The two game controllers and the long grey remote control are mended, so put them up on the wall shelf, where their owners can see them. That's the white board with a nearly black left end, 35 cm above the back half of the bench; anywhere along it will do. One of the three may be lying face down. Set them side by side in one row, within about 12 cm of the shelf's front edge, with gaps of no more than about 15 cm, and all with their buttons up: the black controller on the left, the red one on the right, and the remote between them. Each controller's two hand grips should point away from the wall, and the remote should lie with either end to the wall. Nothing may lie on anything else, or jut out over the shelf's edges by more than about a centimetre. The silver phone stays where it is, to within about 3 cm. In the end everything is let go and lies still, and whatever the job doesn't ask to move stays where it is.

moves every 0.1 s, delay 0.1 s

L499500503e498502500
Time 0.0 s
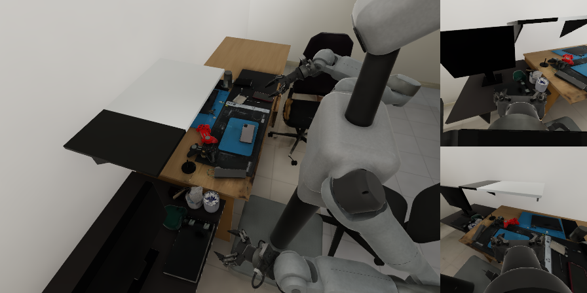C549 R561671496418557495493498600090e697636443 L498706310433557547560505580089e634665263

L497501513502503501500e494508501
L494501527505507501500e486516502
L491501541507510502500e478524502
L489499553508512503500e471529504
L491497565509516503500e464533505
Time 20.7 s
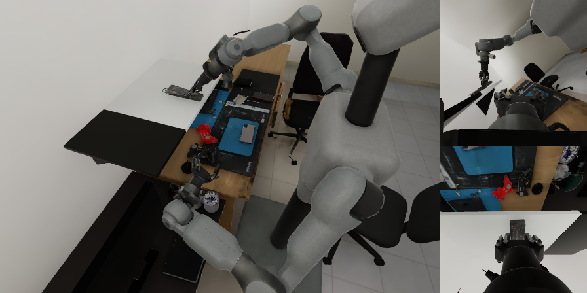C549 R460650460439576521468501405048e587582488 L490677392544500590566568467089e533677271

R501505501
R501503501
hold
hold
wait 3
R500500500500500500524
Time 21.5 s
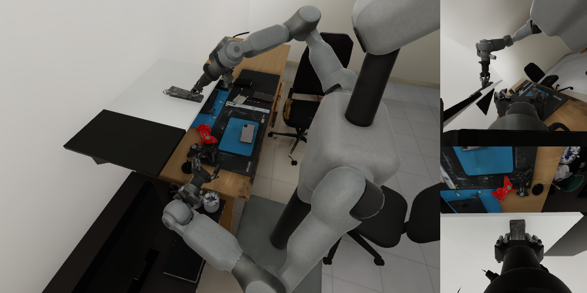C549 R460652460439576521468501405048e587583489 L490677392544500590566568467089e533677271

R500500500500500500524
R500500500500500500521
R500500500499500500507
hold
hold
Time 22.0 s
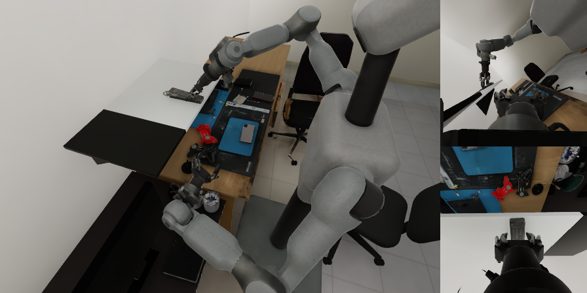C549 R460652460439576521468501405071e587583489 L490677392544500590566568467089e533677271

hold
R507485497
R513468495
R508471496
R501486498
hold
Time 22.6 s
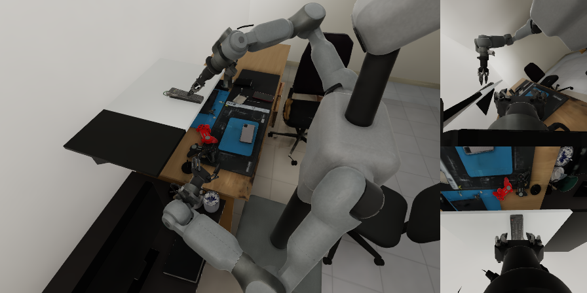C549 R463644459439576521468500405071e590580489 L490677392544500590566568467089e533677271

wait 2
R505499498502499500500e502498500
R517496491505498500500e508495500
R531491483509495500500e515492501
R544488477512493500500e522490501
R552487477515492501500e526490501
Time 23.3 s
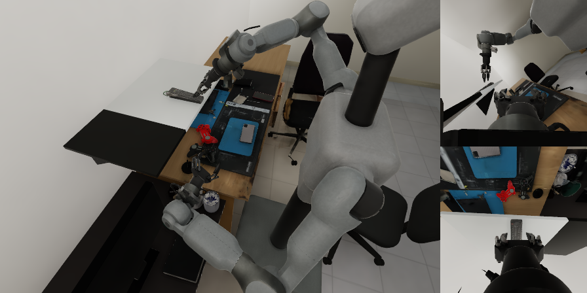C549 R472642455439575525472509404071e594578489 L490677392544500590566568467089e533677271

R555488479516492502500e528490501
R551491483514493503500e526492501
R542494488512495502500e522495501
R527496494508497501500e513497500
R511497496503498501500e507499500
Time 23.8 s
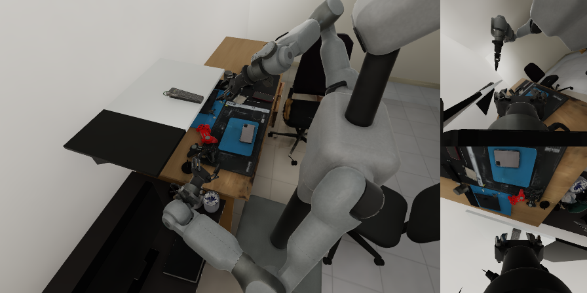C549 R496639447434566536481531407071e605575489 L490677392544500590566568467089e533677271

R502498499
hold
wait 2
R498508499497501499500e498502501
R495531497488505494500e491505502
R490561495476511489500e482510503
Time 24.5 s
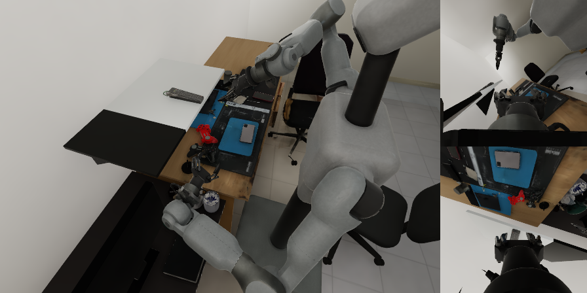C549 R497641446434568534481529406071e605575489 L490677392544500590566568467089e533677271

R485584496467517486500e474515504
R482597500464523485500e469521504
R478603511464529487500e465526504
R475607525468534490500e465530503
R478607544476536493500e467533503
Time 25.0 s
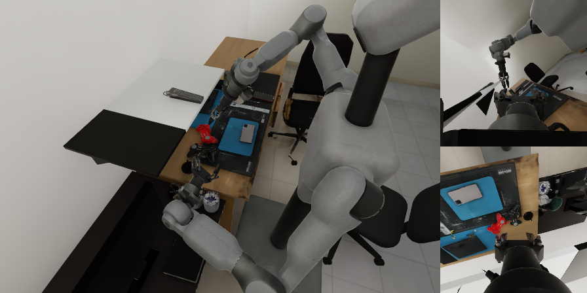C549 R486682444456590504448478418071e593584491 L490677392544500590566568467089e533677271

R484602556484534496500e471534502
R493590561491530498500e476531501
R500570556497523499500e482525500
R503544537499513499500e489516500
R503519515500505499500e495507499
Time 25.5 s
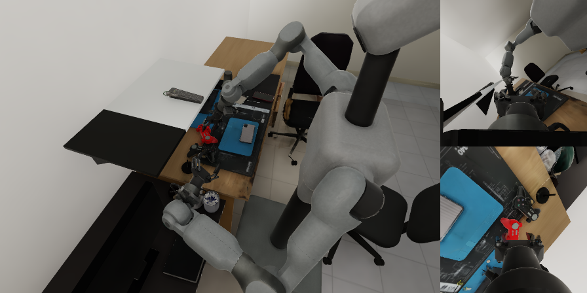C549 R480722470460591505415465460071e582597492 L490677392544500590566568467089e533677271

R501505503
hold
R499500498
R499500498
hold
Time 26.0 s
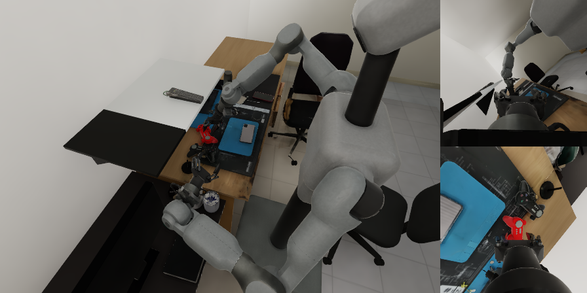C549 R480725473460592507414466462071e581599492 L490677392544500590566568467089e533677271

hold
hold
R497508500
R494515500
R494518500
R495515500500501500500
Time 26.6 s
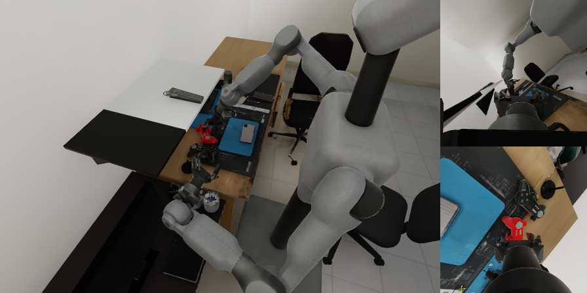C549 R478729472460592506414466462071e578601491 L490677392544500590566568467089e533677271

R495511500
R496509500
R496507500
R497506500
R497505500
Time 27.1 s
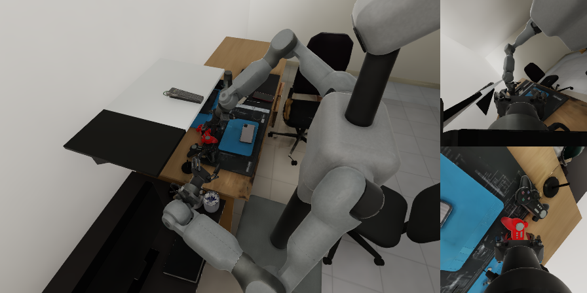C549 R477734473461592507414466463071e575604490 L490677392544500590566568467089e533677271

R498504500
R498504500
R498504500500501500500
R498502500
hold
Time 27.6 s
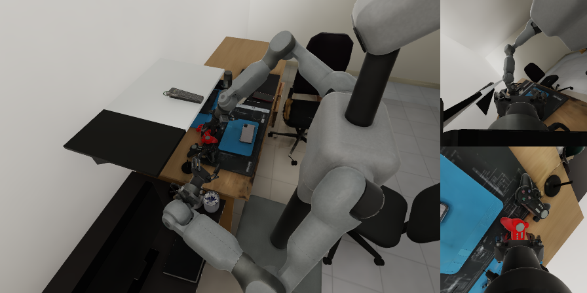C549 R476736473461592507413466464071e573605490 L490677392544500590566568467089e533677271

hold
hold
hold
R500500500500500500460
R500500500500500500460
R500500500500500500460
